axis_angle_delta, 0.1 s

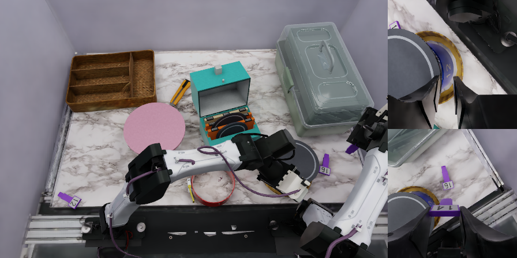R 183 -428 261, 53 -36 -77, -55 -84 1, 37. L 109 -228 131, -29 -66 -69, -72 63 -29, 17. Camera -156 38 956, 48 0 -88, -1 -100 -1

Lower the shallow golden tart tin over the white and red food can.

right position: 0.0 0.0 0.0; gripper: 0.0
left position: -0.9 0.9 4.3; rotation: -0.87 -0.25 -0.42 3.1; gripper: 1.8
